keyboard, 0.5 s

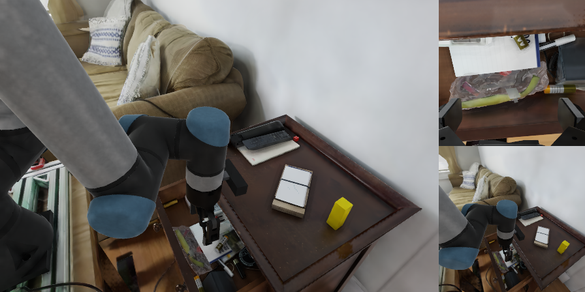R -61 515 325, -13 99 -7, 40 -2 -92, 85. Camera 532, -2 63 77, 100 3 0

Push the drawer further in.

> a7 f8 s1 q1
